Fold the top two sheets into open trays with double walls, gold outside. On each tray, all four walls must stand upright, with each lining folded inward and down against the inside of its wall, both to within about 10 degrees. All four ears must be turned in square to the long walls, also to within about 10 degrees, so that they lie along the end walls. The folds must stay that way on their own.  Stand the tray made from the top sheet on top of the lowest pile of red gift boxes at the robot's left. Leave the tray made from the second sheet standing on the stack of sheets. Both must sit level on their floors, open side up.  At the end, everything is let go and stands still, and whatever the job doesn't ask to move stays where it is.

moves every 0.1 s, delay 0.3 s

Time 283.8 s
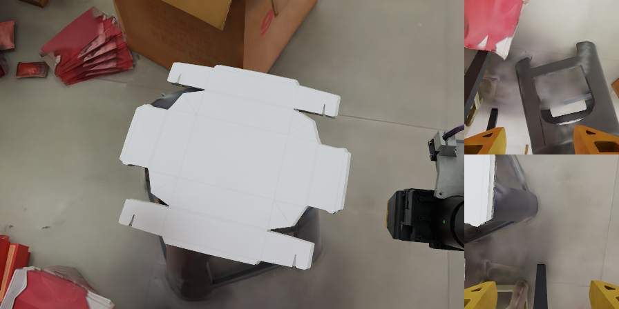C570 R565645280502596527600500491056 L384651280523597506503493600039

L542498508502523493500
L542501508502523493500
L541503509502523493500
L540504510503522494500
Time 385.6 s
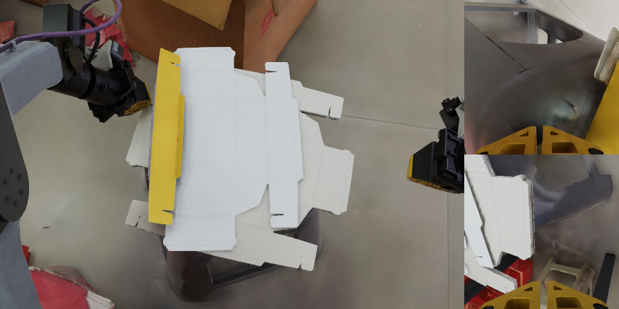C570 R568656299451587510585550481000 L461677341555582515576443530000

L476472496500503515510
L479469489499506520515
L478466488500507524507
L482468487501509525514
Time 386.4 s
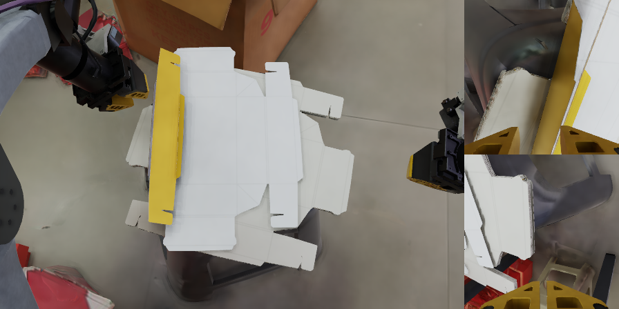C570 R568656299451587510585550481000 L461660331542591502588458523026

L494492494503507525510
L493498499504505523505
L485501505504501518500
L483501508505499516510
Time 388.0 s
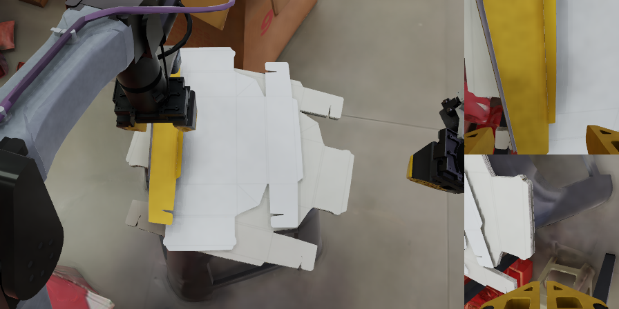C570 R568656299451587510585550481000 L474655317506599492600494497055

L483500515506495507500
L487500514506497505500
L491500513505498504500
L495500512504499502500
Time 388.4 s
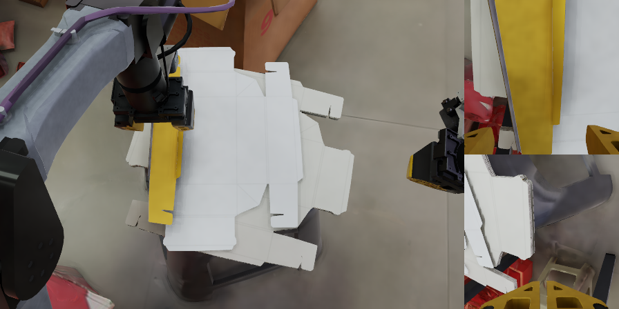C570 R568656299451587510585550481000 L472655318502600493600498499055

L499500509503500501500
L501500507
L501501504
L501502502
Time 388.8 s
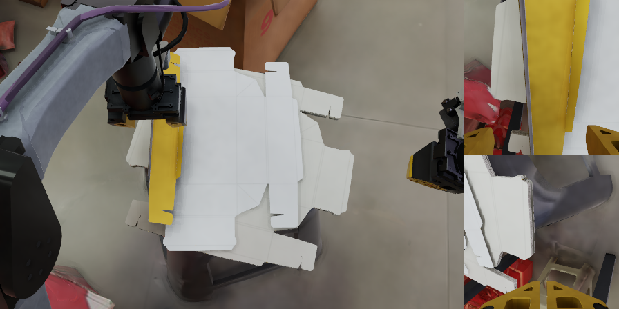C570 R568656299451587510585550481000 L469655320499600496600501501055

L501502501
L501503500
L501504499
L501504499
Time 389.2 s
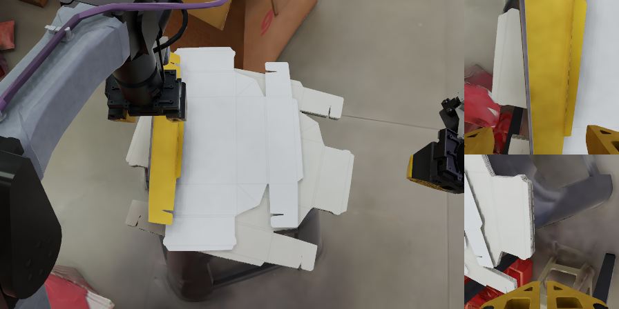C570 R568656299451587510585550481000 L470654321499600498600501501055

L501504499
L501504499
L500504498
L501503499
L501501499
hold
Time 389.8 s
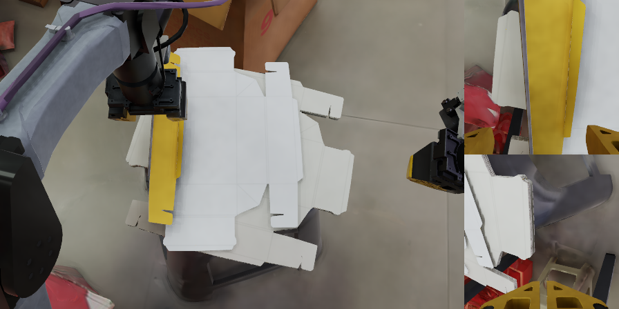C570 R568656298451587510585550481000 L470654321499600498600501501055

hold
hold
hold
L497507499500500499490
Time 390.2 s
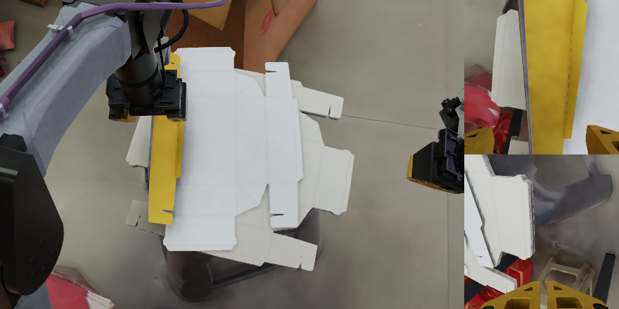C570 R568656298451587510585550481000 L470655321499600497600501501055

L493514499500500499490
L493523498500500500495
L495530496
L499531497
L500529499
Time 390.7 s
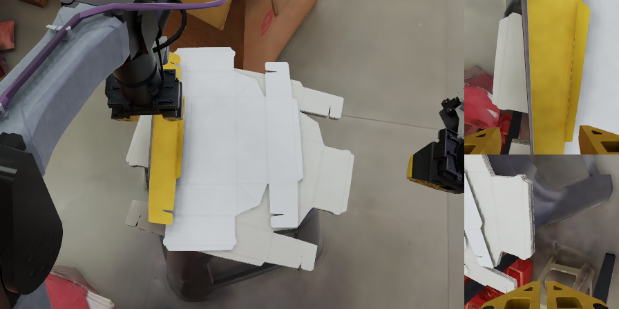C570 R568656298451587510585550481000 L468657322499600498600501502046

L500525499
L501522499
L501519498
L501517497
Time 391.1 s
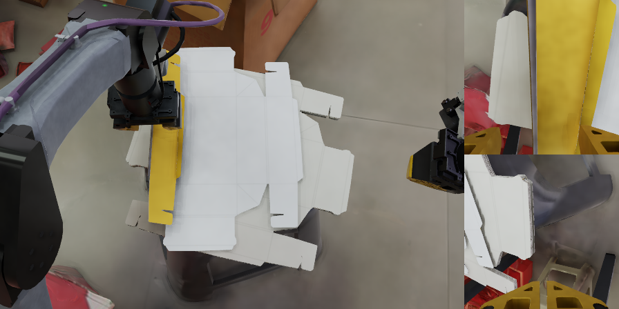C570 R568656298451587510585550481000 L468664322499600498600501502046

L501516495
L501516495
L501516494
L501516494
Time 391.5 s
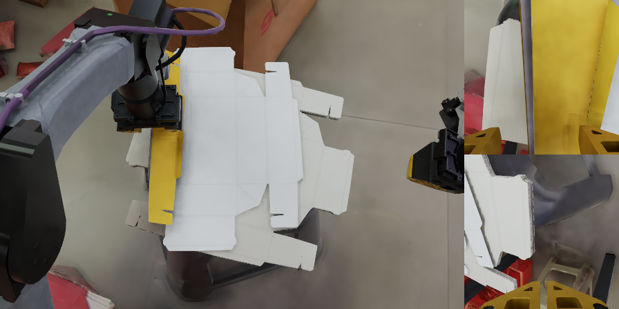C570 R568656298451587510585550481000 L468668322499600499600501502046

L501514493
L500513493
L500511493
L500510493
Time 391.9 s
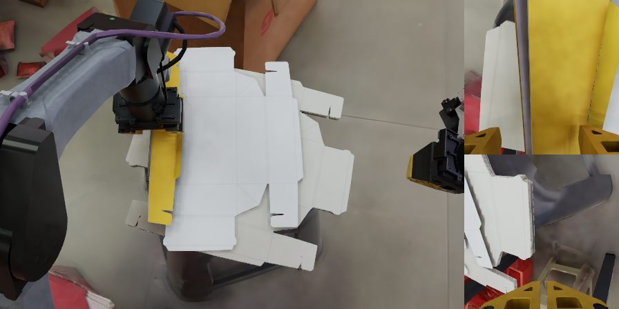C570 R568656298451587510585550481000 L468669323499600499600501502046

L500510492
L500510492
L499508493
L499505495
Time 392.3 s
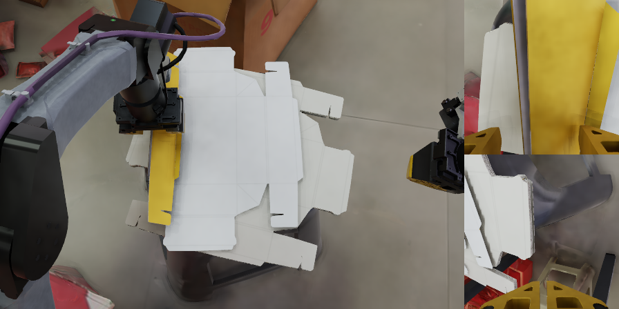C570 R568656298451587510585550481000 L468670323499600499600501502046

L500502497
L500501498
L500500498
hold
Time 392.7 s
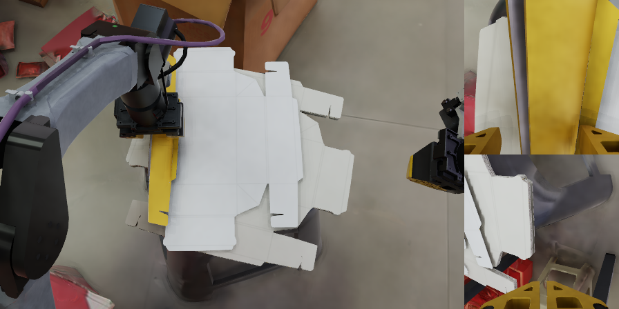C570 R568656298451587510585550481000 L468672322499600498600501502046

hold
L503500499500500500488
L506500499500500500488
L508499499500500500494
L510499500500500500486
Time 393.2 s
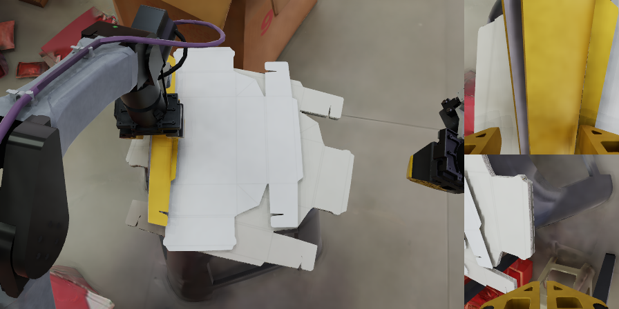C570 R568656298451587510585550481000 L468672321499600498600501501040

L511499501500499500486
L509498502500498500492
L507497502501498500488
L506495503501498499488
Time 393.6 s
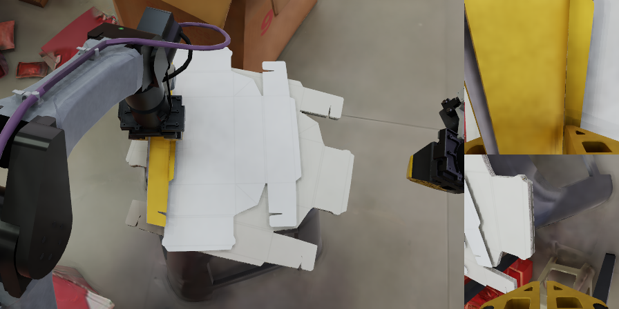C570 R568656298451587510585550481000 L470673321498600497600502499021

L505494504501497499484
L504494504501497499490
L503494504501497500500
L503494504
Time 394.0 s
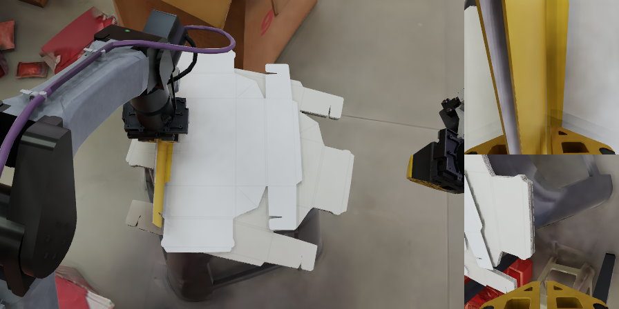C570 R568656298451587510585550481000 L471674320499600496600501499003

L502494504
L501496501
L500498499
L499500498
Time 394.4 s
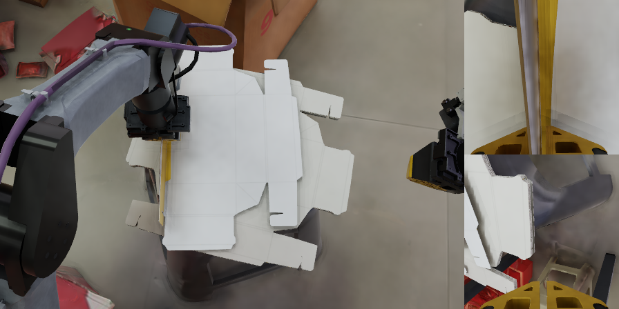C570 R568656298451587510585550481000 L472673321499600498600501501003

hold
hold
hold
hold
